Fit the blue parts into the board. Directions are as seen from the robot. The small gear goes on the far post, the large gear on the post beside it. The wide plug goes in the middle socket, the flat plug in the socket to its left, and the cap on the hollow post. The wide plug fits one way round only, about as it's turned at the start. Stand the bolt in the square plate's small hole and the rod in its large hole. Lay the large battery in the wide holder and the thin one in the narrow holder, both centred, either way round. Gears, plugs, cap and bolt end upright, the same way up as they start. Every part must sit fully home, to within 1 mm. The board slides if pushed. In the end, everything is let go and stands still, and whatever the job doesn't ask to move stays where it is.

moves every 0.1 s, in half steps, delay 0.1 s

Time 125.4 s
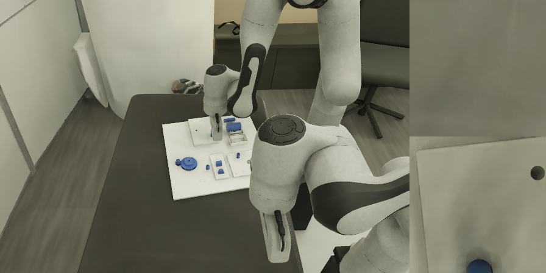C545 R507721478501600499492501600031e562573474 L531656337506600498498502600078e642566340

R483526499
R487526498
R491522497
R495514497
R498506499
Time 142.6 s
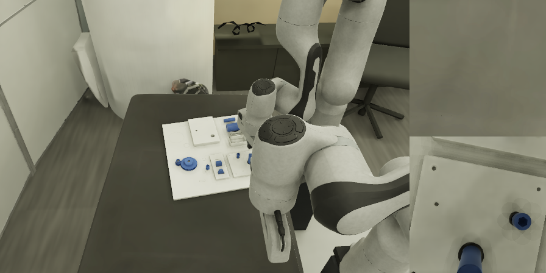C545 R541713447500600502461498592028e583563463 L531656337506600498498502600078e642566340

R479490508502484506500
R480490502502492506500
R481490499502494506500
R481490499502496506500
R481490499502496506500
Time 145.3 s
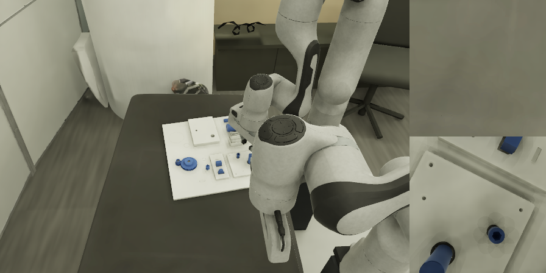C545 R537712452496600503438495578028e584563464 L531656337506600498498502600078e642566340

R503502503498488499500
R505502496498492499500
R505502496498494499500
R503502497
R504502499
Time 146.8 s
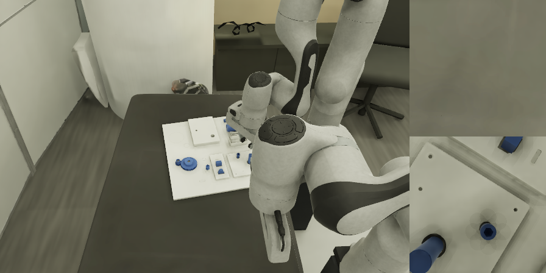C545 R536711454496600502433496574028e584563465 L531656337506600498498502600078e642566340

R506504498
R506502498
R503502497
hold
hold
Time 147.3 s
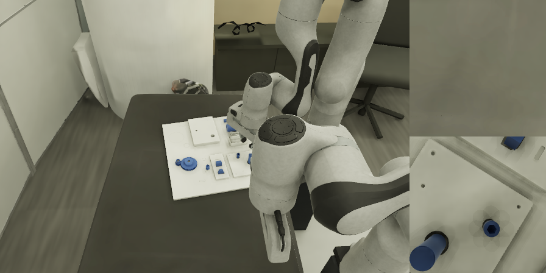C545 R537712453497600502432496574028e584563465 L531656337506600498498502600078e642566340

hold
hold
hold
R496500499
R494500500
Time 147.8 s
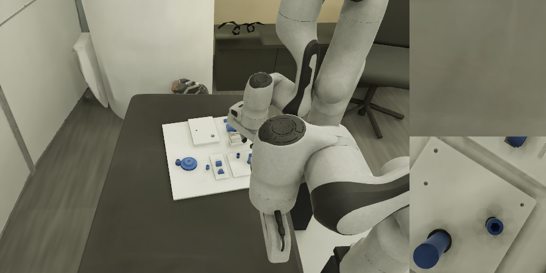C545 R538712453497600502432496574028e584563465 L531656337506600498498502600078e642566340

R494500500
R491498498
R491498498
R489496499
R490496501
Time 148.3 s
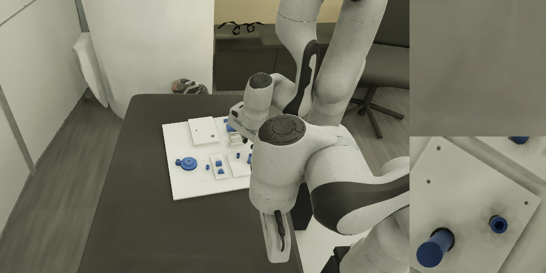C545 R538712453498600502432497574028e584563466 L531656337506600498498502600078e642566340

R488496501
R485496505501490502540
R479494508499480502540
R472494519499468502537
R467492529499460502515
R460492541500456500500
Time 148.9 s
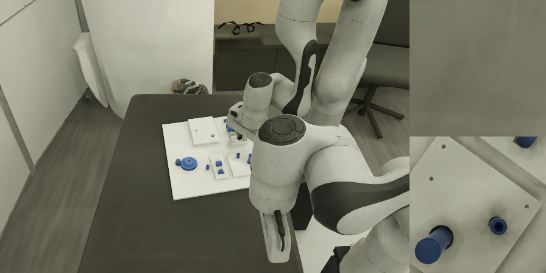C545 R538712454497600501426497567074e584563466 L531656337506600498498502600078e642566340

R456492550500454500500
R455490561500450500500
R454490572499448498500
R458488583499446498500
R461488588501446496500
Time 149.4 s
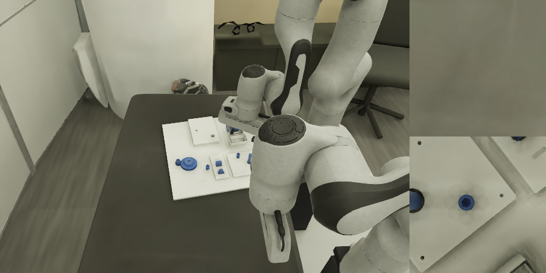C545 R533711463497600500411497546075e584563467 L531656337506600498498502600078e642566340

R466488591501446496500
R469488593501446496500
R476490567499462496500
R479492564499464496500
R481494558499466496500
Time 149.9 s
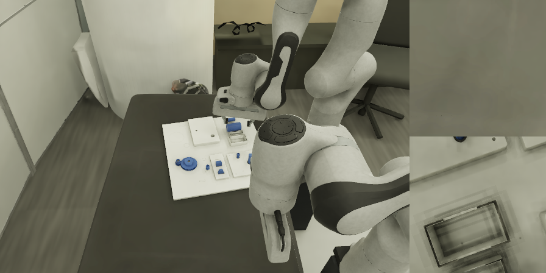C545 R530710480498600500401498514075e585563471 L531656337506600498498502600078e642566340

R482494551499468496500
R481496549499468496500
R482496545499470496500
R483496541499472496500
R484496536498474499500
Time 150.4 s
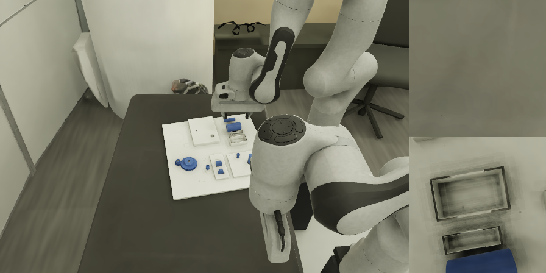C545 R529709487499600500400499498075e585563473 L531656337506600498498502600078e642566340

R486496529499480498500
R485496527499482498500
R485496525499482496500
R486496529499478496500
R484496532499478496500
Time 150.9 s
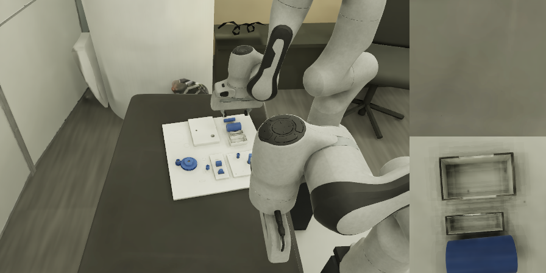C545 R529709491499600500401499487075e585563475 L531656337506600498498502600078e642566340

R485496527499482498500
R485498521499486498500
R488498516499490498500
R487498514499492498500
R487496514499492498500
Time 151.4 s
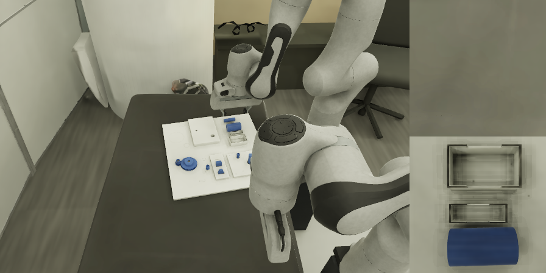C545 R528709494499600499402499482075e585564476 L531656337506600498498502600078e642566340

R487496514499494498500
R489498512
R492498507
R496500501
hold
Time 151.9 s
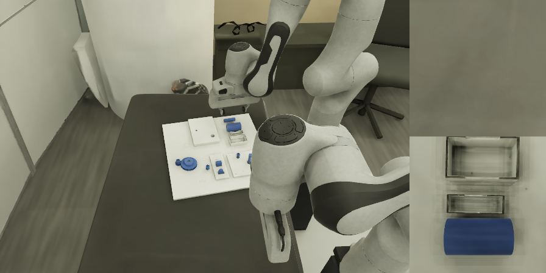C545 R527709495500600499402500479075e585564477 L531656337506600498498502600078e642566340

hold
hold
hold
R503510491
R506520484
R506534477
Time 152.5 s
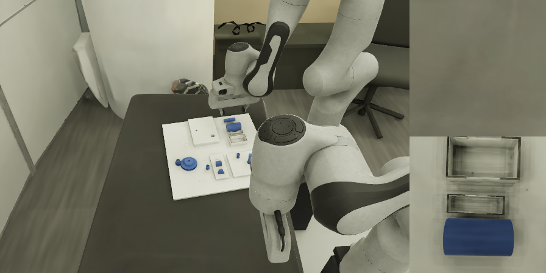C545 R527709495500600499403500477075e584564478 L531656337506600498498502600078e642566340

R504542470
R497544468499506504500
R493542469499506504500
R489532476499506504500
R486526479497506505500
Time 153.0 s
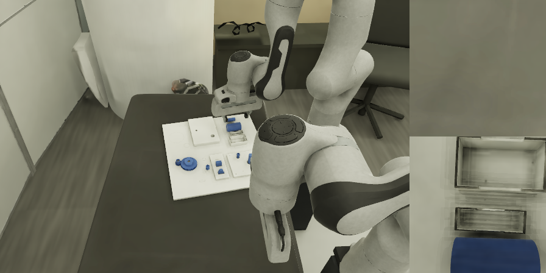C545 R530716492502600501403502477075e579567485 L531656337506600498498502600078e642566340

R483520484497506505500
R483516486500506506500
R486512487500504506500
R485512486500504506500e481514512
R489516484497504505500e477516515
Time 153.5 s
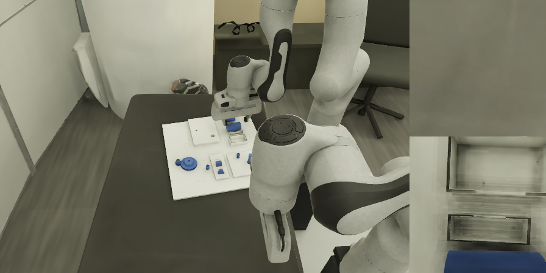C545 R530720492502600501403502477075e574570488 L531657337506600498498502600078e642566340

R489518484497506503500
R492518486494506502500
R494518485496506501500
R497518484496506499500
R499516484496506499500
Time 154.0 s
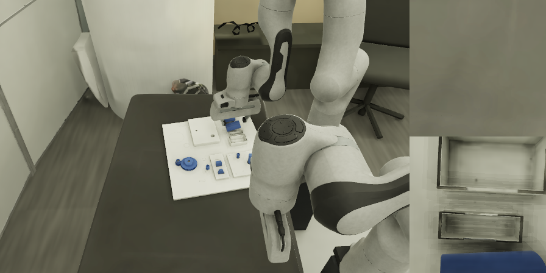C545 R528720492500600502403500476075e573571489 L531657337506600498498502600078e642566340

R502516485496506499500
R502516485496506499500
R502516485496506499500
R502516485496506499500
R502516485496506499500
R502508485496506499500
R502498485496506499500
R502480485496506499500
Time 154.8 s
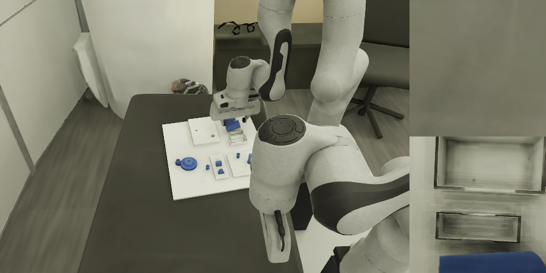C545 R528720492499600502403500476075e573571489 L531657337506600498498502600078e642566340

R503462489496506499500
R502440499
R506418513
R513426523506502500500
R522442527512500499500
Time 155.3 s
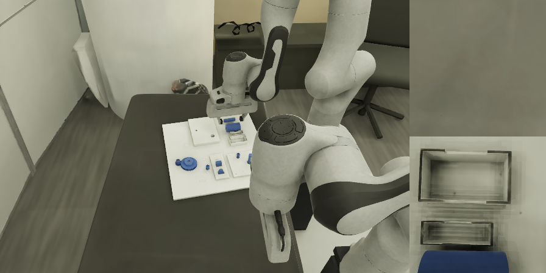C545 R525717490500600495402499479075e578569489 L531657337506600498498502600078e642566340

R527462528514502498500
R524476524510502499500
R519482522508502498500
R515486516506502498500
R514488511506502498500
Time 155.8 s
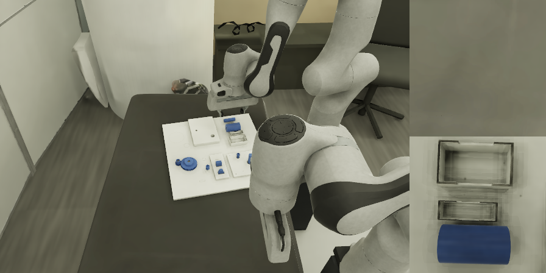C545 R526710494500600498403499478075e584565481 L531657337506600498498502600078e642566340

R510486507506502500500
R510486505506504500500
R510486505506504500500
R510486507506502500500
R512488507506502500500
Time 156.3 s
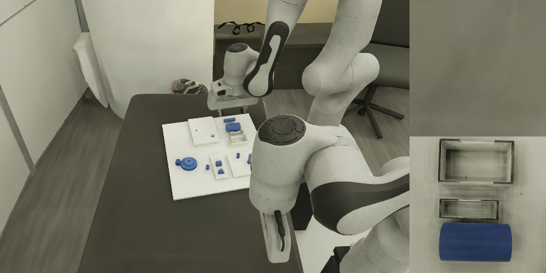C545 R526710494500600497402499478075e584565481 L531657337506600498498502600078e642566340

R512490505506500498500
R509494503
R504498501
hold
R498504499
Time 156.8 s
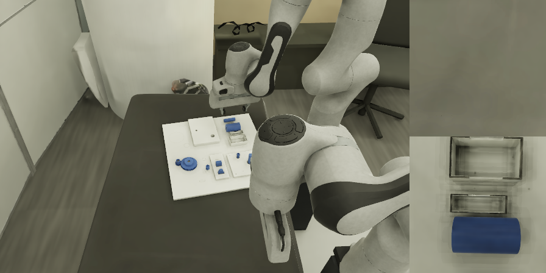C545 R528708495500600501402501478075e586563476 L531657337506600498498502600078e642566340

R495504497
R495504497
R495504497
R495504497
R495504497
R495504497
R495504497
R495504497
R495504497
R495502497
R496502499
hold
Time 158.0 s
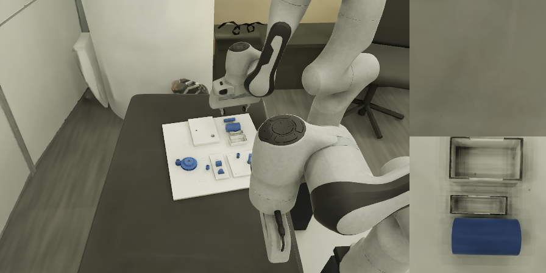C545 R527708495500600500402500479075e585563477 L531657337506600498498502600078e642566340

hold
hold
hold
hold
R500510492
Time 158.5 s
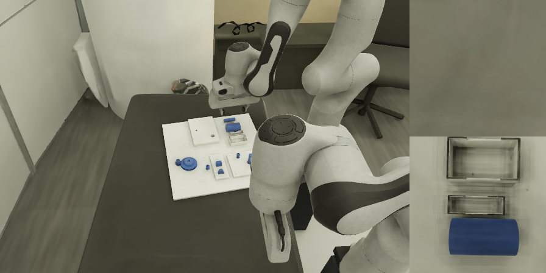C545 R527709495500600499402500479075e585564478 L531657337506600498498502600078e642566340

R502520485502502501500
R500534477
R497542470497506503500
R493546469495506504500
R490544474495506504500
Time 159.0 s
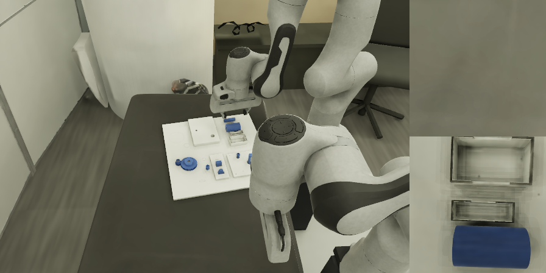C545 R528712494501600503403502478075e583565482 L531657337506600498498502600078e642566340

R488534481495506504500
R487526485497506503500
R486520487497504505500
R486516489497504505500
R486510489497504505500
